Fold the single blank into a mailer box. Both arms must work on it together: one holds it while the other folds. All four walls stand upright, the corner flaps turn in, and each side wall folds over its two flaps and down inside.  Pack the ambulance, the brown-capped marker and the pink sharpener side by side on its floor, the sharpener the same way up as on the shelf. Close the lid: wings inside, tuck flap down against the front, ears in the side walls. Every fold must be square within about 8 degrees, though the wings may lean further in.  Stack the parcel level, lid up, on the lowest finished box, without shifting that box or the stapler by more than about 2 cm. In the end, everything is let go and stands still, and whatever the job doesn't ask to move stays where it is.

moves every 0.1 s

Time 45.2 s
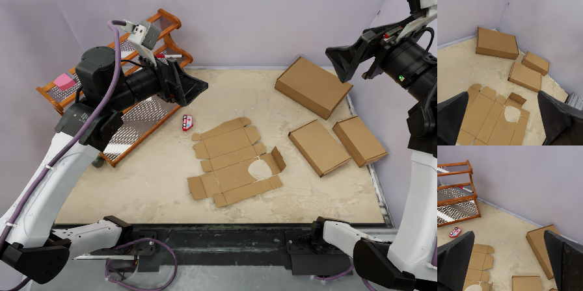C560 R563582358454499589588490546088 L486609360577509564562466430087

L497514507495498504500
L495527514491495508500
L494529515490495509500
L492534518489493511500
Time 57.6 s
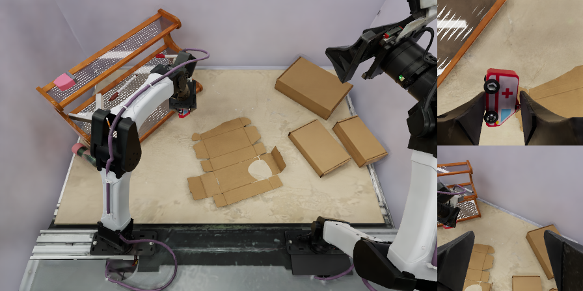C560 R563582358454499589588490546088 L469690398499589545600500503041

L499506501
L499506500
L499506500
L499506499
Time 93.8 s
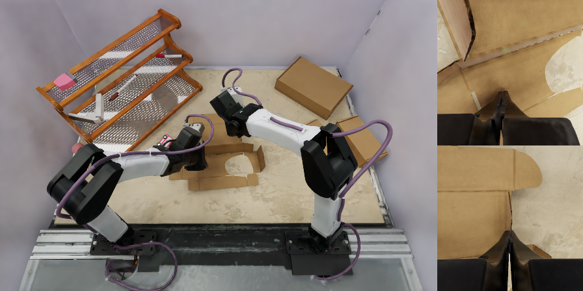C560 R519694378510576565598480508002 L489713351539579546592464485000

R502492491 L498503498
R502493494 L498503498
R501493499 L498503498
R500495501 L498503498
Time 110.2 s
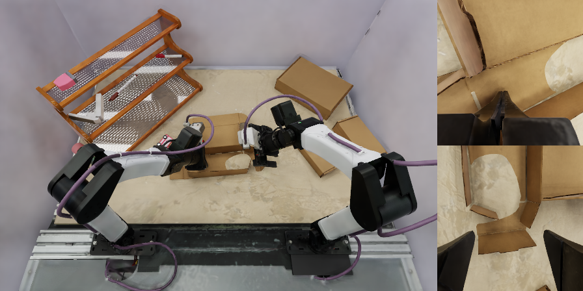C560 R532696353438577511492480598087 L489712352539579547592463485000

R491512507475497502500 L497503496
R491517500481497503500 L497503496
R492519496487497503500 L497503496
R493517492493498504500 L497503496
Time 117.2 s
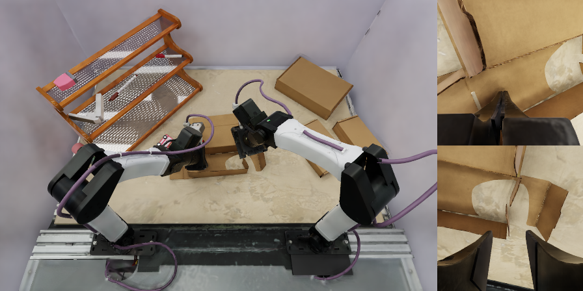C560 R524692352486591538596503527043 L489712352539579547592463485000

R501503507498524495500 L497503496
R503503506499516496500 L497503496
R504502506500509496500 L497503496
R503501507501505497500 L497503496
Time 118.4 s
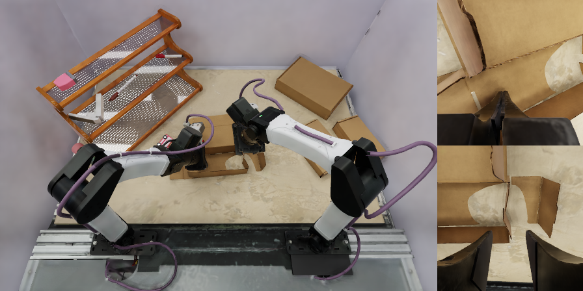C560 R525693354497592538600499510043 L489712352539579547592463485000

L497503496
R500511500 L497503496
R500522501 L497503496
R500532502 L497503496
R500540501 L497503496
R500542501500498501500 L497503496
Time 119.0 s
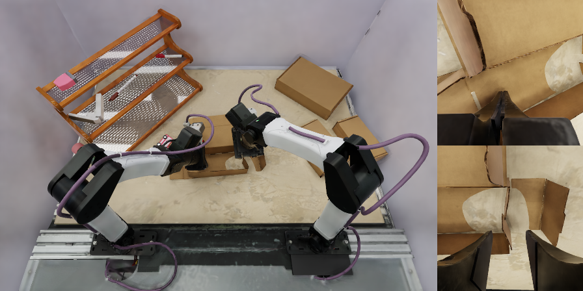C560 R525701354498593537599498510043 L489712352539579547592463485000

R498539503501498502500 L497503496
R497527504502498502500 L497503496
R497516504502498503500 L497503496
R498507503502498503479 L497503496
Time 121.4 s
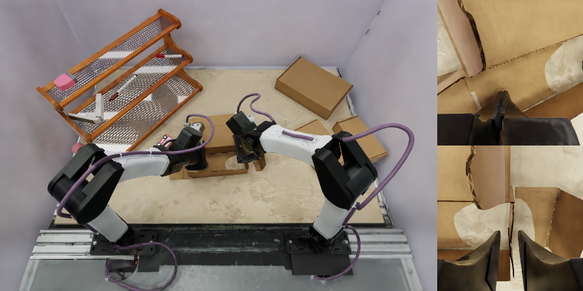C560 R525710354496593537599500512024 L489712352539579547592463485000

L497503496
R499500502 L497503496
R499500502 L497503496
R499500502 L497503496
R499500502 L497503496
R499488502 L497503496
R499475502 L497503496
R500465502 L497503496
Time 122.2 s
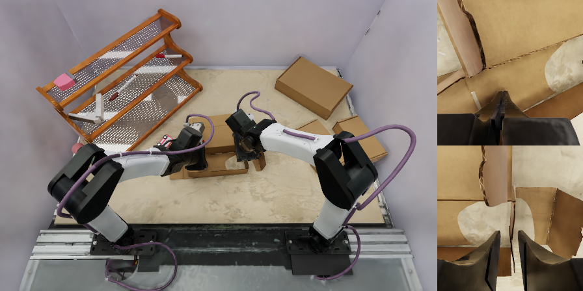C560 R524706355495592538599500512024 L489712352539579547592463485000

R501459500 L497503496
R513467497499500503515 L497503496
R523478495498500504515 L497503496
R527490494496500505511 L497503496
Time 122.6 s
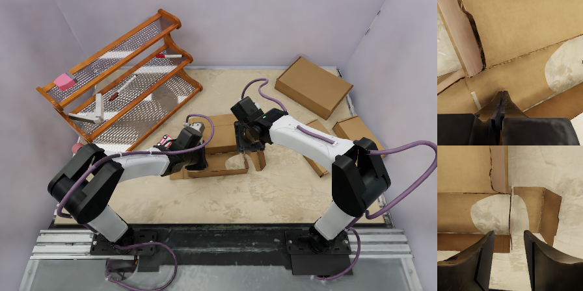C560 R525695357492591541599504511038 L489712352539579547592463485000

R526500493495499505518 L497503496
R520508490494497505518 L497503496
R516512489494496504513 L497503496
R511510491496497505500 L497503496
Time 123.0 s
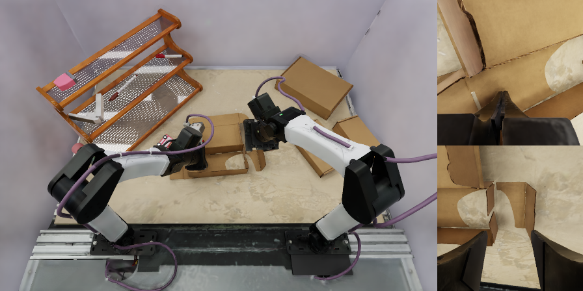C560 R533693357488591539599509509056 L489712352539579547592463485000

R508506495498497505500 L497503496
R506505497499497505500 L497503496
R506505498499497505500 L497503496
R506506498499497505500 L497503496
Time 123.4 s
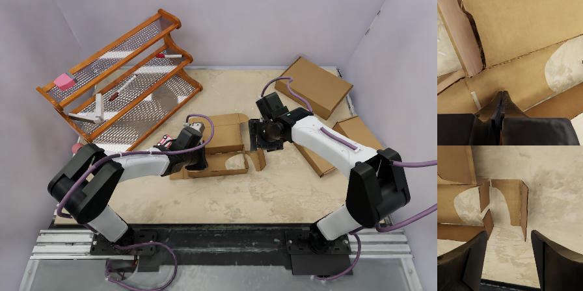C560 R536693356484591538599514509056 L489712352539579547592463485000

R504507497499497504500 L497503496
R501507497499498503500 L497503496
R498506498500498502500 L497503496
R498507498 L497503496
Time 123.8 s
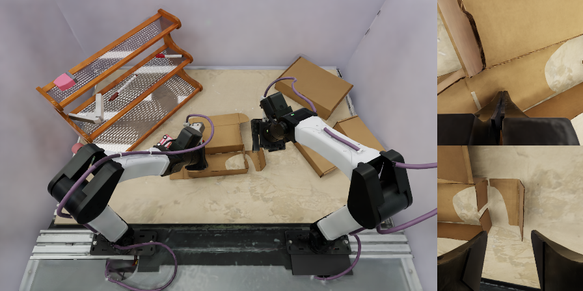C560 R537693356482591537598516509056 L489712352539579547592463485000

R498507497 L497503496
R498507497 L497503496
R499505497 L497503496
R498502500 L497503496
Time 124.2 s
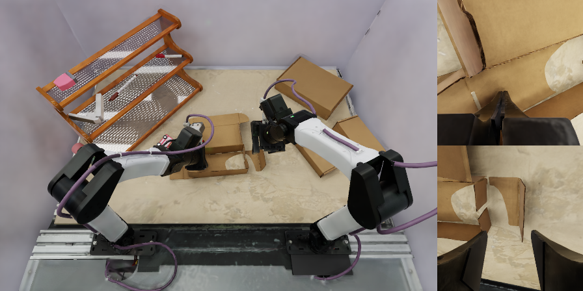C560 R537694356481591537598516510056 L489712352539579547592463485000

L497503496
L497503496
L497503496
L497503496
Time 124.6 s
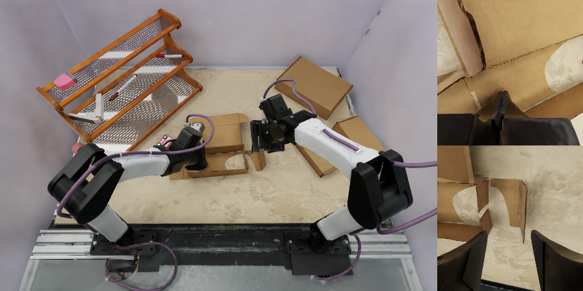C560 R537694356480591537598517511056 L489712352539579547592463485000

L497503496
L497503496
L497503496
R502512500500500497500 L497503496
R503524501500500494500 L497503496
R504534502500500491500 L497503496
R505539505501501489500 L497503496
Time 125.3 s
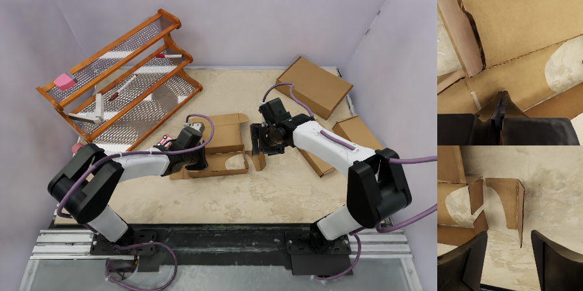C560 R538698355482591537598515511056 L489712352539579547592463485000

R503531506501501490500 L497503496
R503520506502501493500 L497503496
R504511508503501492460 L497503496
R505510507503501489460 L497503496
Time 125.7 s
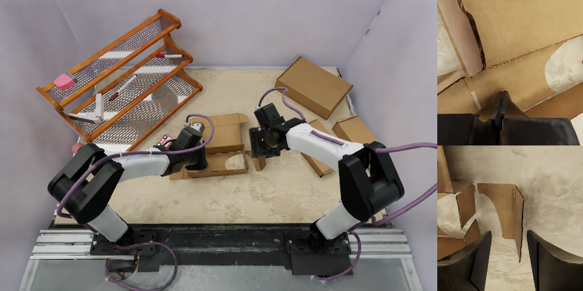C560 R538704356487592538599509511032 L489712352539579547592463485000

R505511504501501489460 L497503496
R505510503500501491482 L497503496
R505506504500502494488 L497503496
R500504504500502497500 L497503496
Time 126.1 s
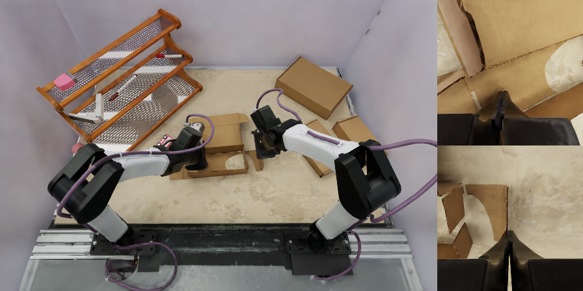C560 R540706356495592539599501512001 L489712352539579547592463485000

R496496503 L497503496
R495489503 L497503496
R492482503 L497503496
R490477501 L497503496
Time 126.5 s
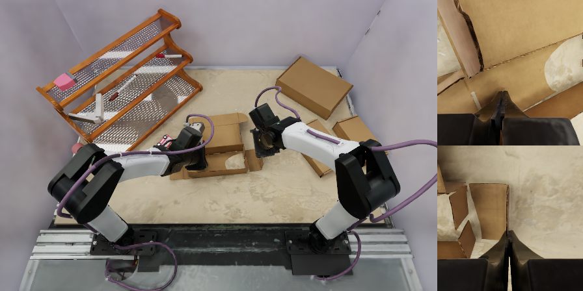C560 R539704356495592538599500512001 L489712352539579547592463485000

R487477500 L497503496
R486478499 L497503496
R486480498 L497503496
R485483498 L497503496
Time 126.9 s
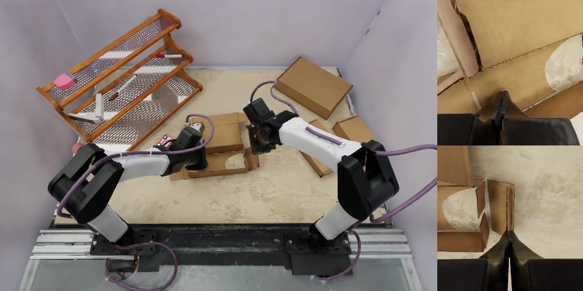C560 R534698356494592538599501513001 L489712352539579547592463485000

R487488499500503499500 L497503496
R490493499500503498500 L497503496
R494497500500503497500 L497503496
R495498501499503497500 L497503496
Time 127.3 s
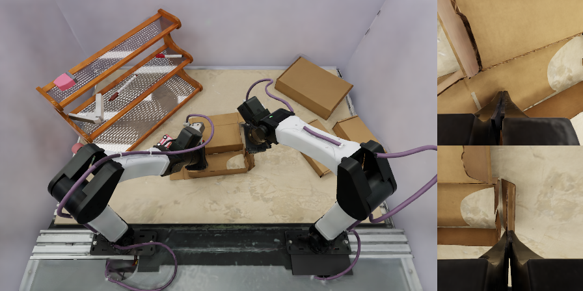C560 R529695356493592539599502513001 L489712352539579547592463485000

R495498500499503497500 L497503496
R495497500499503497500 L497503496
R498498500500503497500 L497503496
R500499501500503497500 L497503496
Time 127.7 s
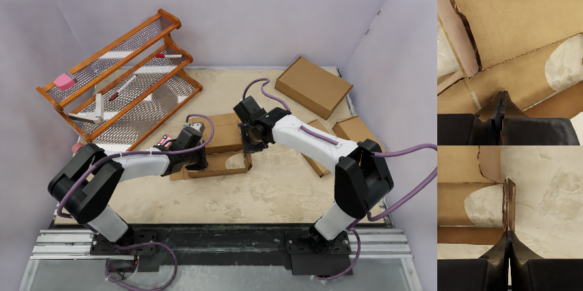C560 R527694355492592539599503513001 L489712352539579547592463485000

R503500501500503497500 L497503496
R503500501500503496500 L497503497
R503500502500503497500 L498502497
R503500502500503497500 L498502497
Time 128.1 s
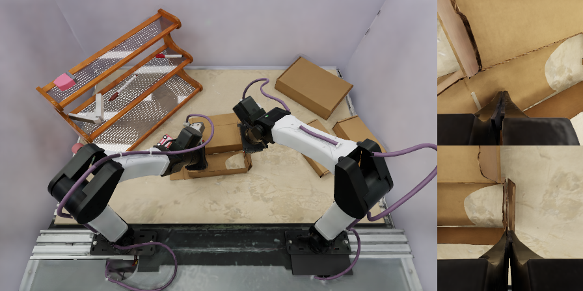C560 R527694355493592539599502513001 L489712352539579547592463485000

R503500502500502497500 L498502497
R503500501500502498500 L498502497
R502500501 L498502497
L498502497
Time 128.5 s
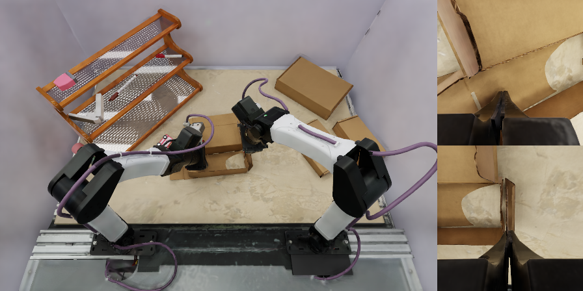C560 R528694355496592538599500512001 L489712352539579547592463485000

L498502497
L498502497
L498502497
L498502497
R497499501 L498502497
R494499501 L498502497
R491499500 L498502497
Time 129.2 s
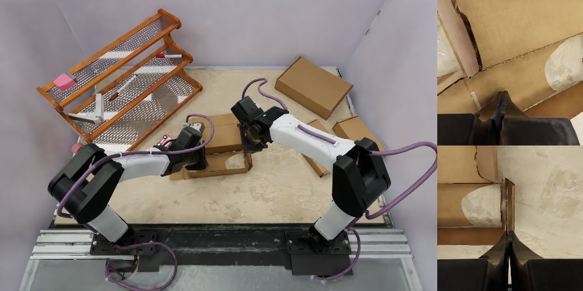C560 R527694355496592538599499512001 L489712352539579547592463485000

R490499501 L498502497
R493499501 L498502497
R497499501 L498502497
R497498501500500500526 L498502497
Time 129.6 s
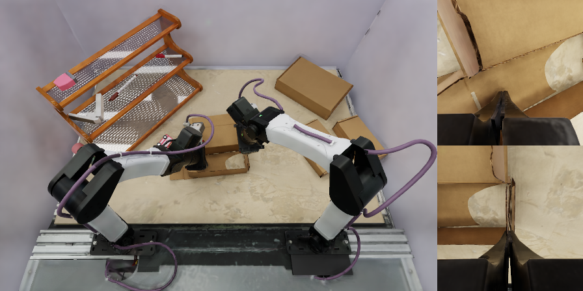C560 R525694355496592538599500511002 L489712352539579547592463485000

R495498500500500500526 L498502497
R495498500500499500522 L498502497
R498500498 L498502497
R493501496499497501500 L498502497
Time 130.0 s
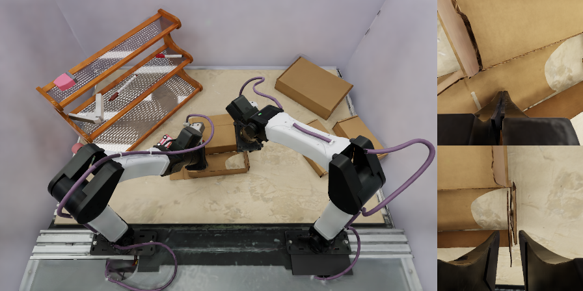C560 R524693356496592539600500508026 L489712352539579547592463485000

R487501495498497504500 L498502497
R481502494498497505500 L498502497
R478502494498497507500 L498502497
R477506495498496508500 L498502497
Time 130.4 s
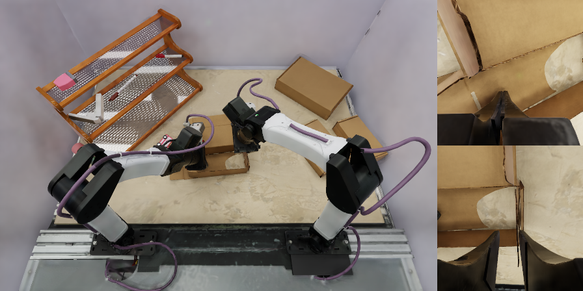C560 R521694355495592539600502507026 L489712352539579547592463485000

R477510495499496508500 L498502497
R481509497499496507500 L498502497
R484512496499496506500 L498502497
R488515494498495506500 L498502497
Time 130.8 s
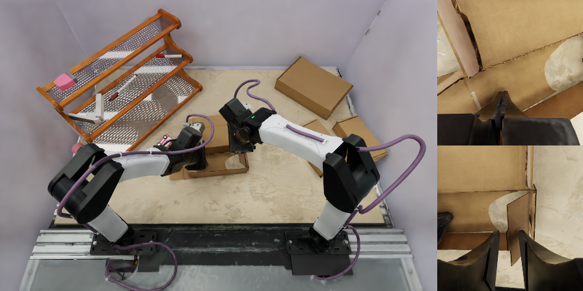C560 R517694356491591540600506507026 L489712352539579547592463485000

R490517493497495505500 L498502497
R492516492497495504500 L498502497
R493515493497495504500 L498502497
R494515492497495504500 L498502498
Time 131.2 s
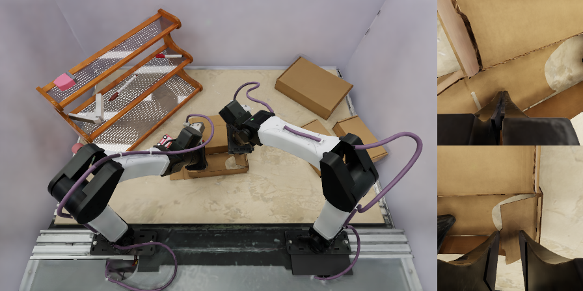C560 R515697356489591540599509507026 L489712352539579547592463485000

R494516492497495504500 L498502497
R495517492497495504500 L498502497
R495515493497495504500 L498502498
R496512493497495503500 L498502497
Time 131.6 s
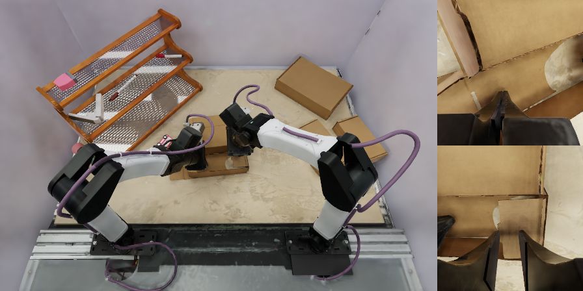C560 R515700356487591540599511507026 L489712352539579547592463485000

R496509493498495503500 L498502497
R496508493498495502500 L498502497
R497508492498495502500 L498502497
R498507492497495502500 L498502497
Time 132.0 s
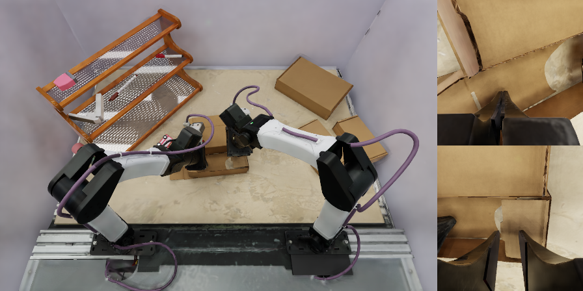C560 R514700356486591540599512507026 L489712352539579547592463485000

R499506493497496501500 L498502497
R499502496499497501500 L498502497
R498500498500497500500 L498502497
L498502497
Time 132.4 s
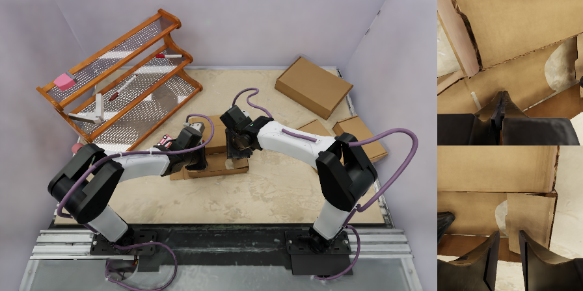C560 R514702354484592537599514510026 L489712352539579547592463485000

L498502497
L498502497
L498502497
R506488503501500493500 L498502497
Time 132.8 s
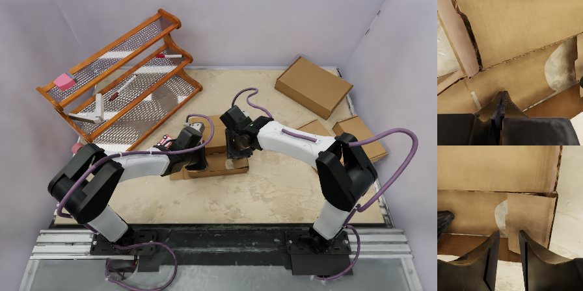C560 R514702354484592537599513511026 L489712352539579547592463485000

R511477505502500486500 L498502497
R519471506502500485513 L498502497
R526471507502500487513 L498502497
R536487502500501490525 L498502497
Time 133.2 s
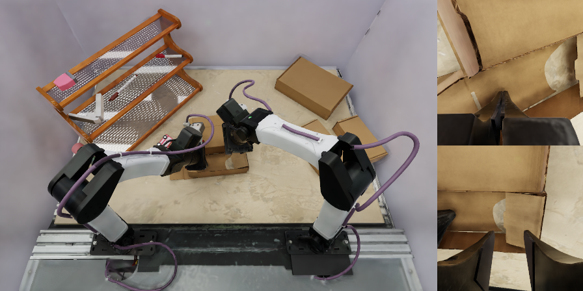C560 R515696356489592539599506513038 L489712352539579547592463485000

R539497500500501492516 L498502497
R531504502501502495511 L498502497
R521512501502502497500 L498502497
R509508503503501499500 L498502497
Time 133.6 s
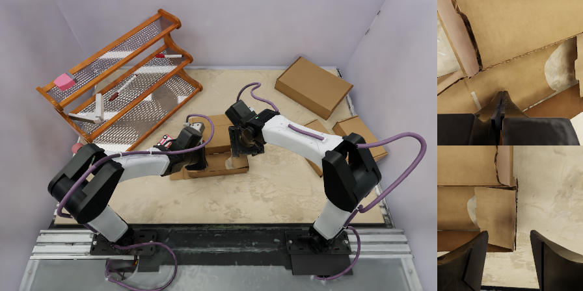C560 R524700354495594535599500513054 L489712352539579547592463485000

R504510505504501500500 L498502497
R502509507504501500500 L498502497
R502511507504501500500 L498502497
R503508506503502499500 L498502497
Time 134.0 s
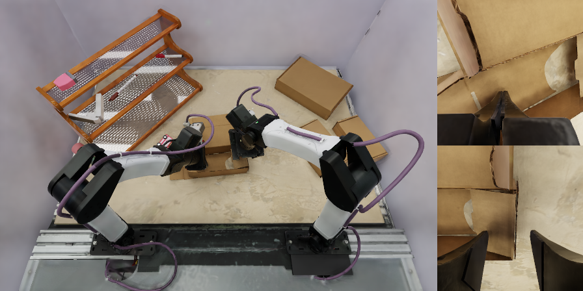C560 R524703354494593536599501513054 L489712352539579547592463485000

R503509506503502499493 L498502497
R503509506502502499494 L498502497
R504512504502502498495 L498502497
R505511504501502498487 L498502497
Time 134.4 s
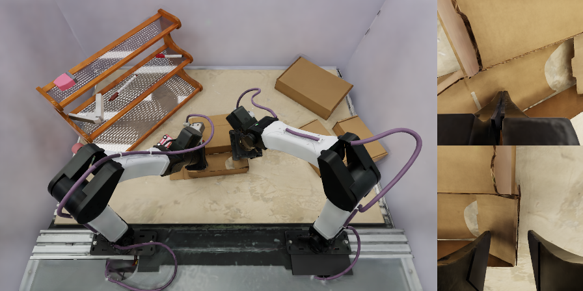C560 R523705355493593537599502513046 L489712352539579547592463485000

R505509503501502498487 L498502497
R505507504501502498479 L498502497
R505506504501502498487 L498502497
R505507503501502498480 L498502497
